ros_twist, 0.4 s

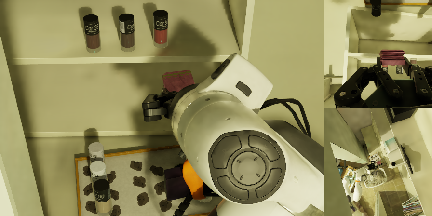R 611 -379 1023, 75 -50 -43, 54 84 -2, 48. Camera 169 65 1504, 57 -52 -63, -68 -74 -1

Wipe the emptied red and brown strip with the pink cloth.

twist: {linear: {x: -0.001, y: 0.089, z: -0.073}, angular: {x: 0.01, y: 0.00, z: 0.01}}
gripper: {position: 0.009}
